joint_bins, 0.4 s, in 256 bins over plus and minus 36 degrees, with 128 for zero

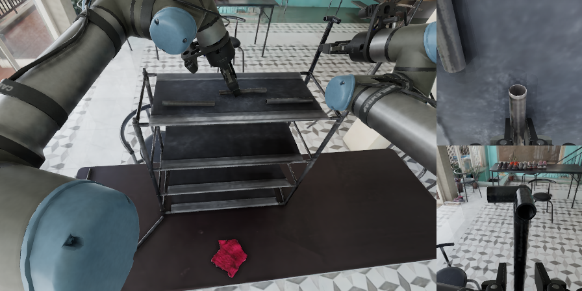R joints -92 -97 -97 -13 102 -5, 706 -453 656, 89 16 -42, 18 -98 0, 32. L joints -111 -124 -45 -91 64 -113, 621 -154 562, 0 -44 -90, 100 0 0, 14. Camera 74 -4 945, 65 -13 -75, -13 -99 6

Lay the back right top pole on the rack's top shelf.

129 121 132 130 127 129 92 128 128 128 128 128 128 1
